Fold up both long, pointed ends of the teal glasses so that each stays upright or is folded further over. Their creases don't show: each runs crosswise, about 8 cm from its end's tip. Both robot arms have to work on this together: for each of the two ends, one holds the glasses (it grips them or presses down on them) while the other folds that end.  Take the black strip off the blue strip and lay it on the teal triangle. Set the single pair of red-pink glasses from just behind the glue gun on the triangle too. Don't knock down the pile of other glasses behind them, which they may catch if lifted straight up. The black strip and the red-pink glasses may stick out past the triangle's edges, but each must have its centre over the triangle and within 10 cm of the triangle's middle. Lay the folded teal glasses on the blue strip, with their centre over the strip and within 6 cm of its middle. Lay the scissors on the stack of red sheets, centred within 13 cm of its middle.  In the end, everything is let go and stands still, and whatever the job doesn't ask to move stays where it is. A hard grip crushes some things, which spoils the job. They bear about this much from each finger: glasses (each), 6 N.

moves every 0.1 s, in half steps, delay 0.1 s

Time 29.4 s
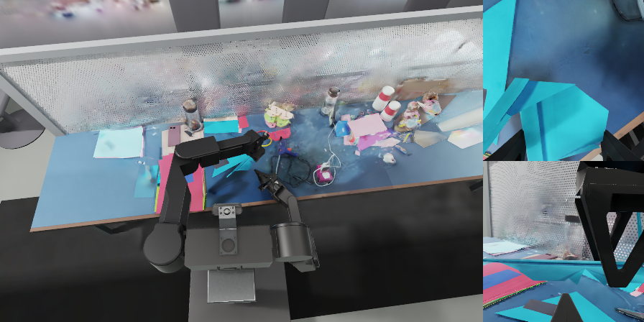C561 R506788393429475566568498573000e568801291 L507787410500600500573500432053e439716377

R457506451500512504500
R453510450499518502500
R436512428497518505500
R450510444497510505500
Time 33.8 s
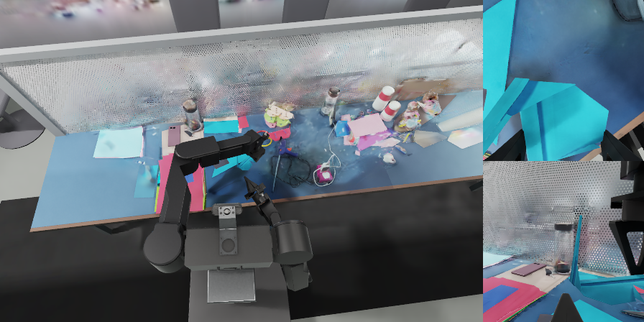C561 R496782383444473578581500558000e559803277 L507787410500600500573500432053e439716377

R507506493
R507506493
R505504496
hold
hold
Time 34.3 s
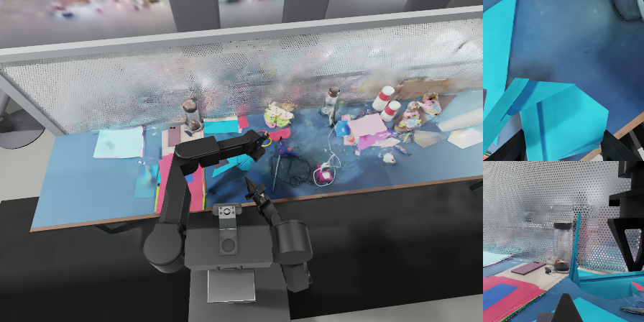C561 R496782382445474579582500557000e560802276 L507787410500600500573500432053e438716377

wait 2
R513504513499502490540 L471508501501498498500
R526508530497502477540 L442516502500494500500
R536502541501502472540 L417520506499492502500
R523488535504502482538 L438518506499492502500
R520488536503502483525 L447522498499496502500e463488499
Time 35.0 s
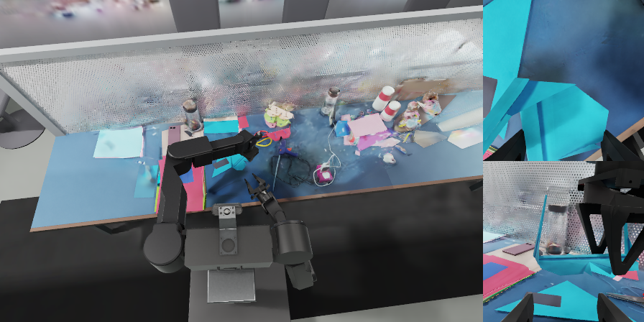C561 R501785386442484580582491557050e565801279 L497788412501600500576500435053e431716377

R521498539501500479512 L442526495500496500500e458488496
R534494549502502473500 L417524501500494504500
R525494539503502480500 L434504516503492502500
R523498535502502482500 L439506512503494502500
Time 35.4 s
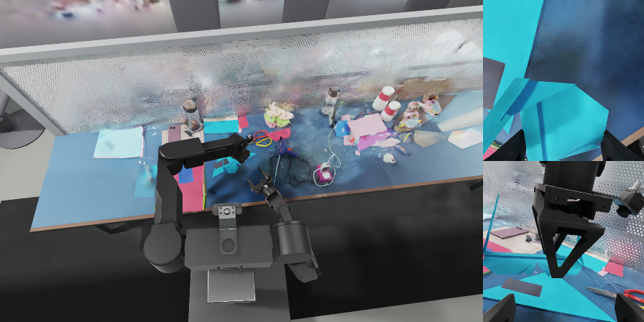C561 R506785391441493580580480557068e570800285 L487793411501600498578498437053e423716377

R526508542497502477500 L440510503502496501500
R536504552500504474500 L422516504500494500500
R527498540502504482500 L435514510502492501500
R524502538502502482500 L440514506502494501500e463494491
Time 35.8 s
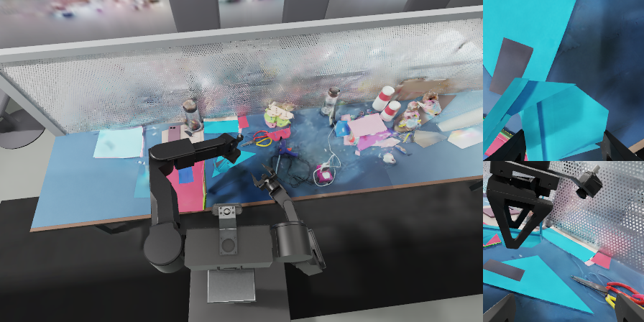C561 R511786397442503581577470556068e575798291 L475795413501600500580499441053e414716375

R526508542498502476500 L441520497500496500500e460498489
R536504552498502473500 L422522497496494502500
R522498537500500484500 L436512505499492502500
R522502537500502484500 L440516506501492503500
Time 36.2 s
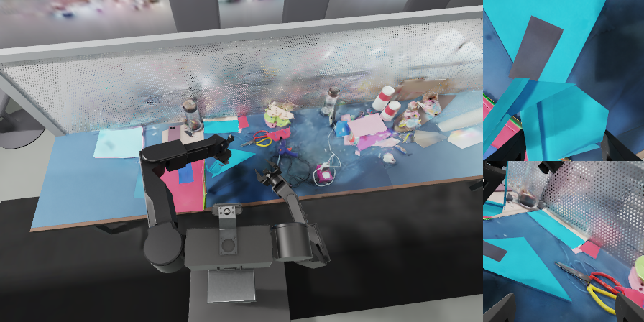C561 R516787403443512581572460557068e580795297 L464798413501600499582499443053e406716373

R526508542497502477500 L439518505502494501500
R534502551499502471500 L416524503500492500500
R522498537500502481500 L433522499499492502500
R517504534499502483500 L442526495496492502500
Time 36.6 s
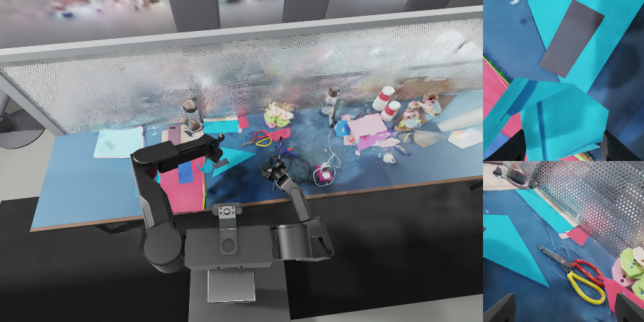C561 R522788409447521582567451556068e584791303 L453800415501600501585500447053e399716370

R519512538497500477500 L439528496497494501500
R531506549498502473500 L420532500499492502500
R524500538499502483500 L427526500498490503500
R518506536499500483500 L433528502499490502500e465524481
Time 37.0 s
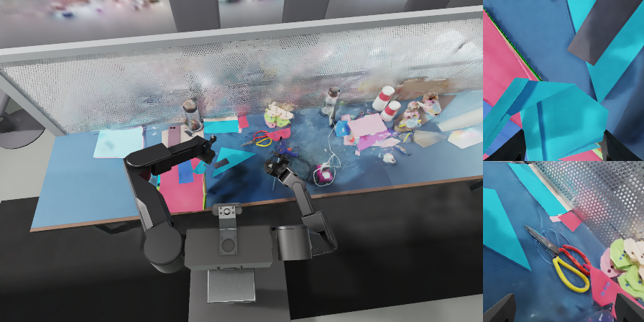C561 R527789415452530582560443556068e588788309 L443803415501600501586499449053e393717367

R522514541497500475500 L436532501500492500500e464528478
R531506549498502473500 L426538499498486499500
R530504551497504470500 L421540506499490502500
R525514551496502465500 L431542509
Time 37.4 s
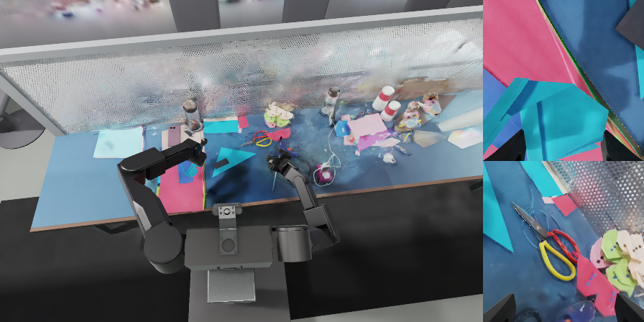C561 R532791421458539582550435557068e590784316 L432809414500600500588500452053e387721364

R514510542497500475500 L444540503
R515510544498502473500 L439548500499492502500
R515520549496504465500 L436558501
R506510536497502477500 L447546498498494503500
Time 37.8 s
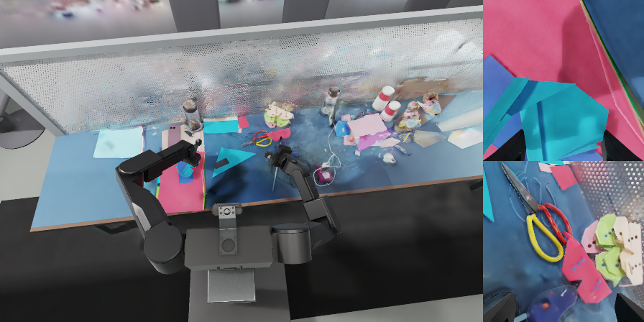C561 R536794428469550581535427558068e591780324 L424815417502600502588499452053e385724362

R500508538497502477500 L462540493495494504500
R498524541496502465500 L480532497e499526495
R494522552495500462500 L485526498e499524495
R487520553494500464500 L496520495
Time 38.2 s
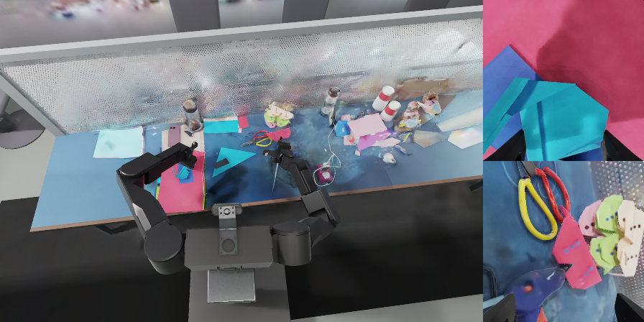C561 R540798435483557580519422560068e589776332 L418821416500600500589501453053e384728362

R485522552495502462500
R488524551495502462500 L499498506
R485514533496500479500
R487512529495500481500
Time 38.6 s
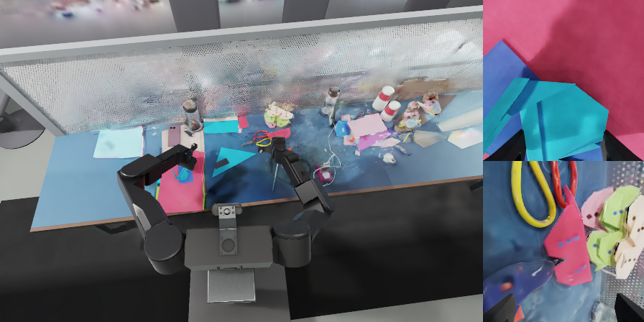C561 R539802443500562579500421562068e584772343 L418823416500600500589500454053e384729361

R495512532497500475500
R486508538498500476500
R484502526498500487500 L499504497
R488506520497500489500 L499504497
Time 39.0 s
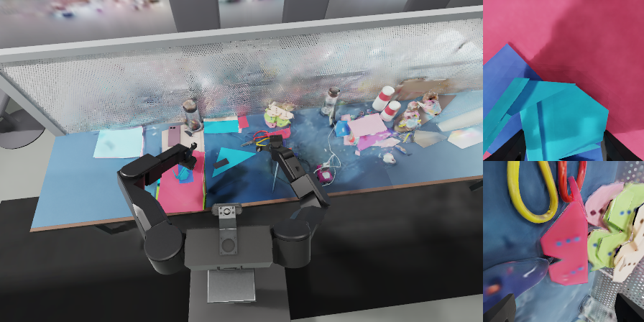C561 R539805447510563577489424564068e580769349 L418823416500600500589500454053e384729361

R494504522499500486500
R489500526499500486500
R485498524498500487500
R488500523499500486500
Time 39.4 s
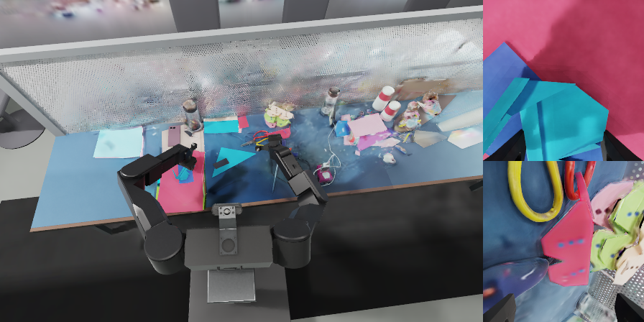C561 R540806449516563576484426565068e578768352 L418823416500600500589500455053e384730361

R488500523499498486500
R487500518499498490500
R489494514
R489492510
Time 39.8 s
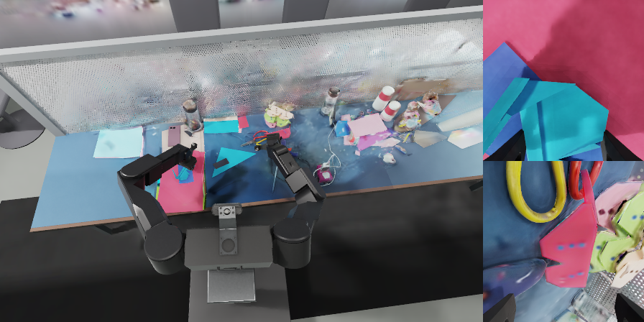C561 R540808451520563575479428566068e575767355 L418823416500600500589500455053e384730361

R489490510
R489490510
R489490510
R490492508
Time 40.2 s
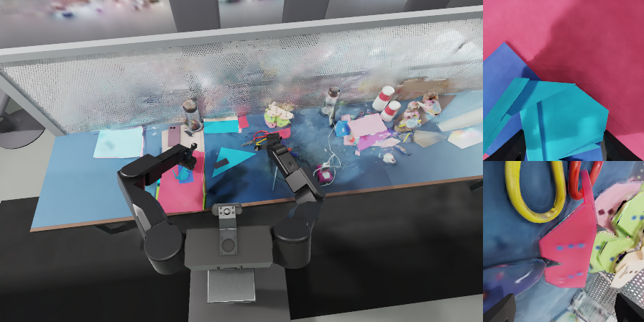C561 R540808452520563575478428566068e575767355 L418823416500600500589500455053e384730361

R492496505
hold
hold
hold
